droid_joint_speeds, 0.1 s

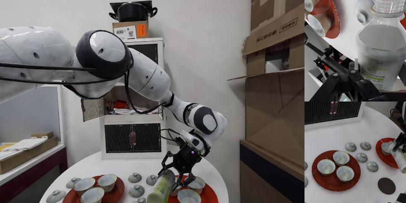R joints -18 60 -24 -69 30 76 128, 480 -239 119, -47 61 -64, -9 -75 -65, 56. Camera 25 -382 459, 92 37 -6, 37 -93 -4

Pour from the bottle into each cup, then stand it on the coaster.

[0.00, 0.00, 0.00, 0.00, 0.00, 0.00, 0.00, 0.82]
